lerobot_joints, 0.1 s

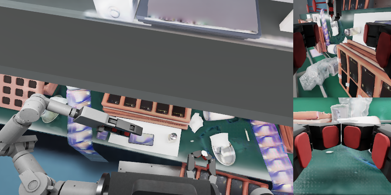R joints 40 -89 -111 -74 21 -71 -22, 258 -275 86, 99 -11 -2, -11 -99 -2, 1. L joints 18 37 -43 -107 -127 75 131, 284 126 266, -9 -85 -53, 11 52 -85, 106. Camera 79 54 1171, 41 2 -91, 9 -100 2
{"right_j1.pos": 39.9, "right_j2.pos": -89.1, "right_j3.pos": -110.8, "right_j4.pos": -73.7, "right_j5.pos": 20.9, "right_j6.pos": -70.5, "right_j7.pos": -22.2, "right_grip.pos": 1, "left_j1.pos": 18.4, "left_j2.pos": 36.7, "left_j3.pos": -42.5, "left_j4.pos": -107.4, "left_j5.pos": -126.9, "left_j6.pos": 75.3, "left_j7.pos": 131.2, "left_grip.pos": 100}

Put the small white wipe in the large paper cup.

{"right_j1.pos": 40.2, "right_j2.pos": -88.5, "right_j3.pos": -110.4, "right_j4.pos": -76.2, "right_j5.pos": 20.9, "right_j6.pos": -68.5, "right_j7.pos": -22.6, "right_grip.pos": 0, "left_j1.pos": 18.4, "left_j2.pos": 36.7, "left_j3.pos": -42.5, "left_j4.pos": -107.4, "left_j5.pos": -126.9, "left_j6.pos": 75.3, "left_j7.pos": 131.2, "left_grip.pos": 100}
